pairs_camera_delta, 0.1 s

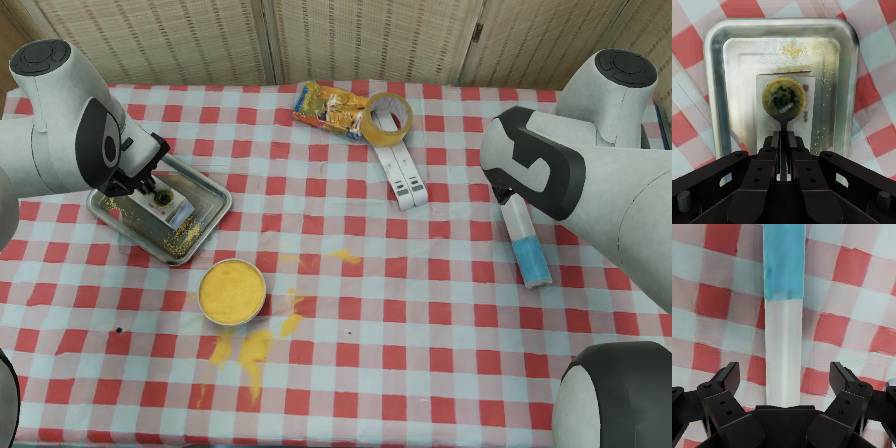R 333 -52 853, 1 39 92, -98 17 -6, 80. L -341 -71 869, 1 38 93, -56 77 -31, 6. Camera 864, -1 -38 -93

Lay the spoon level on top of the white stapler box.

R: rotation rx=+0.0 ry=+0.0 rz=+0.1 grip=+1 | L: position x=+0 y=+1 z=+5 rotation rx=+0.2 ry=-0.1 rz=+0.0 grip=-6
